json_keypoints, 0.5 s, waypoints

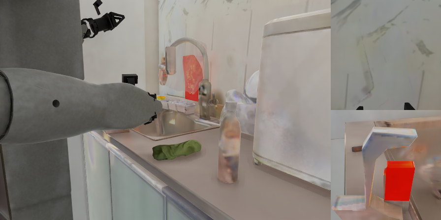R 267 -83 865, 16 97 -18, 99 -16 1, 89. L 426 346 1239, 93 10 35, 7 -99 10, 30. Camera -10 -785 1002, 51 84 -18, 85 -52 0
{"right": {"points": [247.4, -199.1, 887.0, 213.2, -73.8, 864.5, 320.9, -91.7, 865.6]}, "left": {"points": [314.2, 334.4, 1197.6, 427.9, 321.4, 1241.4, 424.5, 370.9, 1236.6]}}

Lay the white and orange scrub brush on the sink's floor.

{"right": {"points": [262.2, -128.7, 857.8, 230.1, -2.7, 836.4, 337.5, -22.5, 837.3]}, "left": {"points": [314.3, 334.1, 1197.6, 428.0, 321.0, 1241.4, 424.6, 370.7, 1236.5]}}
